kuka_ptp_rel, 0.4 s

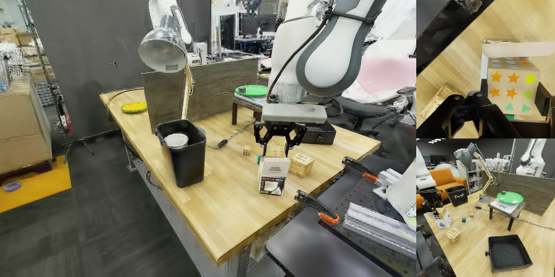R joints 38 1 -19 -166 0 167 65, 322 110 137, -1 0 -100, 73 68 -1, 56. Camera 28 568 479, 70 -51 -50, -59 -80 -2

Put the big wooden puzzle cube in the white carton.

PTP_REL {A1 -0.35, A2 2.51, A3 1.39, A4 0.33, A5 4.03, A6 2.03, A7 -2.91}
GRIP(16.2)
